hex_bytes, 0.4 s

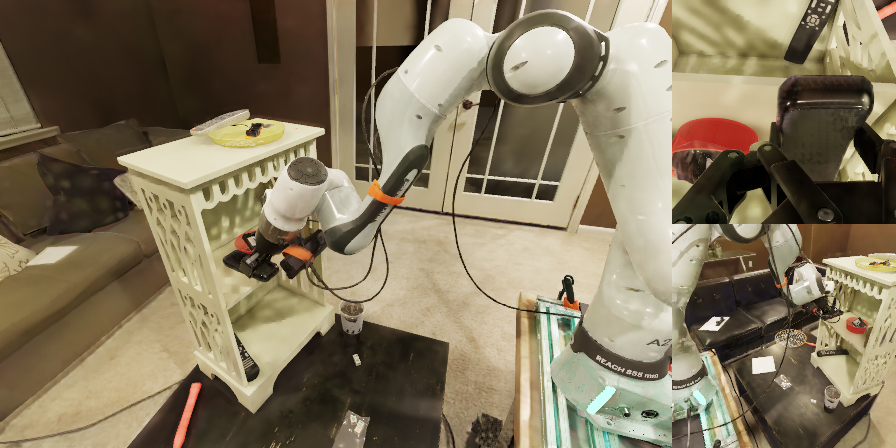R -210 496 642, -46 84 30, -52 2 -85, 58. Camera 963, -2 51 86, 100 3 0

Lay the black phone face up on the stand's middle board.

6F47FA9D48107FA7F4CA0
